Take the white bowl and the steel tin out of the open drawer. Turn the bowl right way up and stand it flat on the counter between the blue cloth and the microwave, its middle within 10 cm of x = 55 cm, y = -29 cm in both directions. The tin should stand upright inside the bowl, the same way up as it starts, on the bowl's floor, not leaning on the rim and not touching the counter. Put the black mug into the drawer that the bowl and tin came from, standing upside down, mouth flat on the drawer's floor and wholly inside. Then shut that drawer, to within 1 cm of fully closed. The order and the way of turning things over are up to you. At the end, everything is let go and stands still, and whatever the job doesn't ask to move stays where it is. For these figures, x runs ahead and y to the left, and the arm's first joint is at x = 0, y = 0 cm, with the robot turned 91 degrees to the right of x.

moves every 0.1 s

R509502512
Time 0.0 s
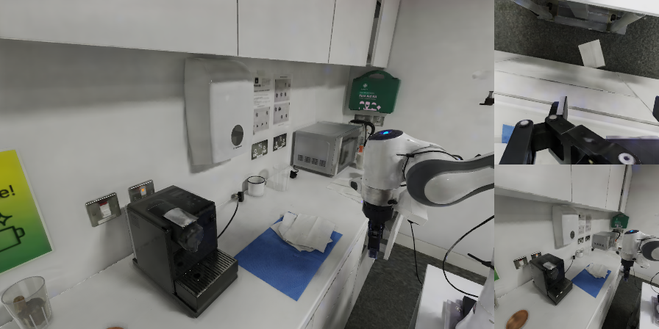C521 R593622391512599502450508414088e691522344

R517504524500501501500
R525506536
R522505534
R524504537501501502500
R525504538502501503500
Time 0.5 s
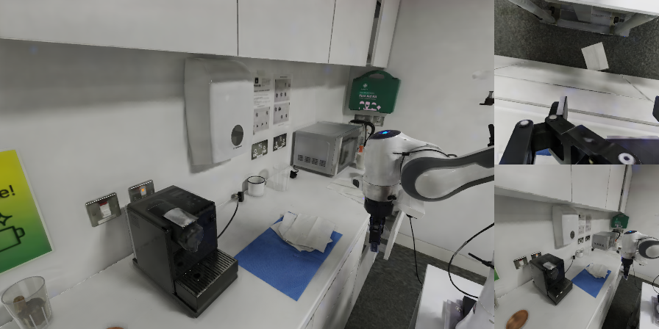C521 R600624401513599500448507415088e691522344

R529504542502501503500
R524503534502500503500
R525503534502500503500
R526503536503500503500
R529504541503500503500
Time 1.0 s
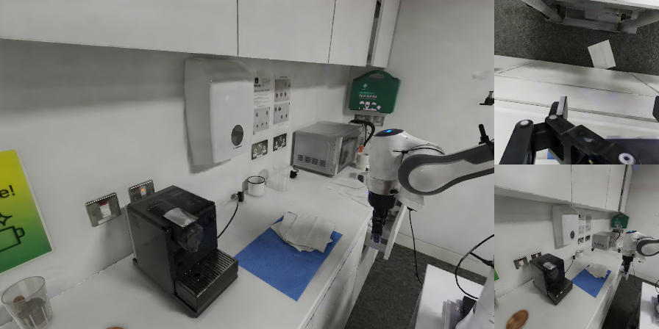C521 R608626413511599500446506416088e691522344

R524503534502500502500
R525504534
R525504536502500502500
R528506541
R523506535
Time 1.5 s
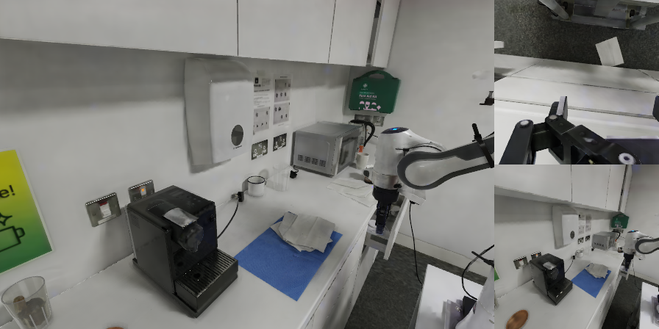C521 R617627424509600500444505417088e691522343

R523507536501500501500
R524507538501500501500
R527507543501501501500
R522505536
R523504539
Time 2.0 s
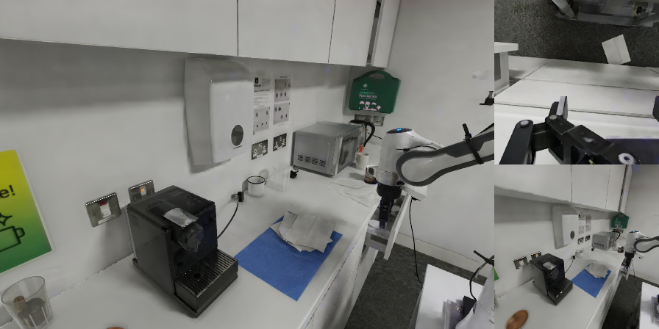C521 R626631436507600500442504418088e688520347

R523504542501500501500
R526504547
R522503540
R524504541501500500500
R524504543
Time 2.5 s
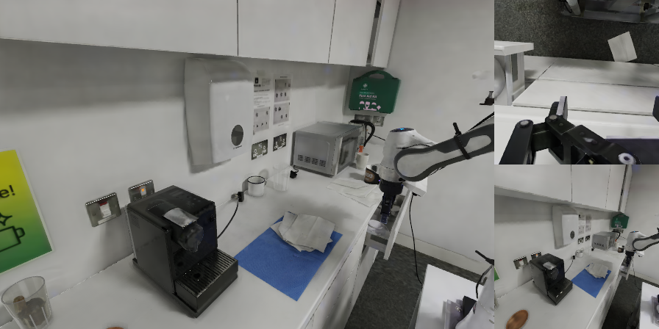C521 R633632446505600499441502419088e685519351

R528504547502501500500
R523503540
R525504542
R525504543501500499500
R529505548
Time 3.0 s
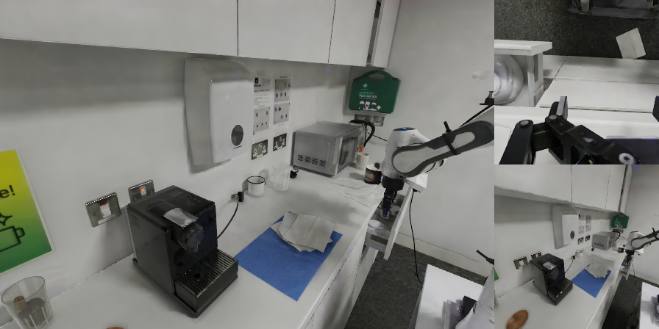C521 R642635459503600500439502421088e681518359

R524504541501500500500
R525505542
R525506543500501501500
R526506546
R521505539
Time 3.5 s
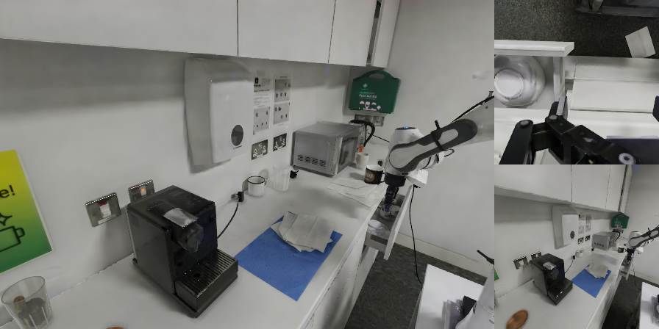C521 R652637471503600500438502421088e677517368

R522506541
R523507543500501501500
R526508547
R523507540
R524509541501501501500
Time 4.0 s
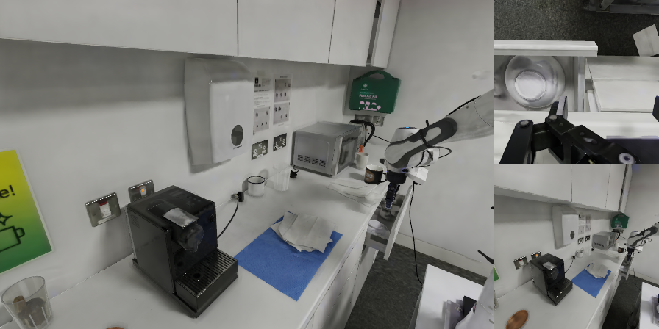C521 R660639483502600499437500422088e671519378

R525510542
R528510546
R524508539
R525510541501500500500
R525512542
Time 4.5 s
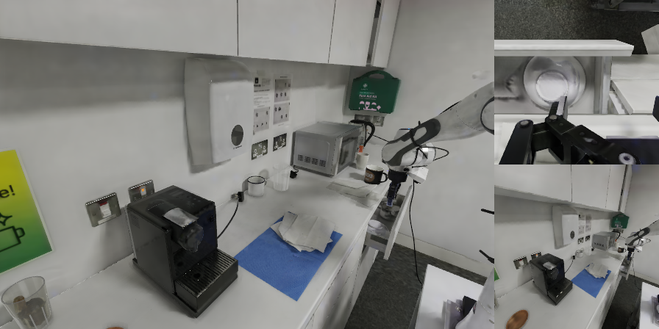C521 R668643494501600499436500423088e666522389

R527513544501500501500
R524512539
R523512536
R519511532
R516510529
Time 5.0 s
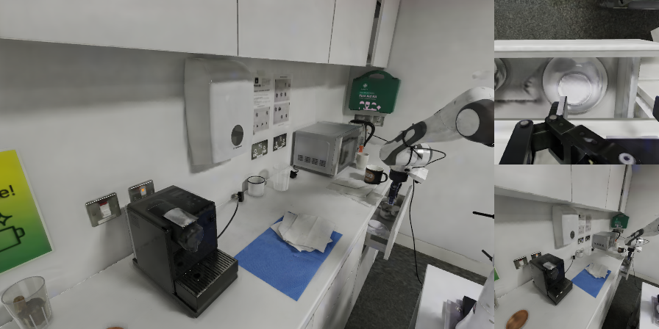C521 R677647503501600499436500424088e662526399

R514508525
R511507522
R509505519
R507504518
R506503517
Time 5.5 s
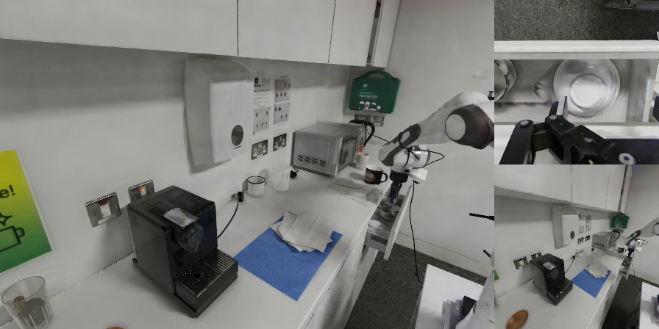C521 R680650508501600500436501423088e661529404

R506503516
R506503515
R505502513
R503501511
R501500509
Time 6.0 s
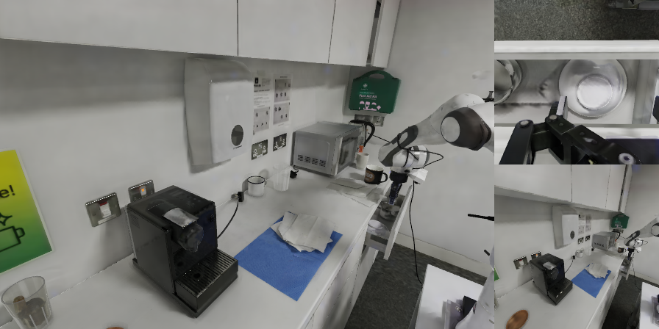C521 R682652511502600500436501423088e661531407

R500499508
R500498507
R501498505
R501499503
hold
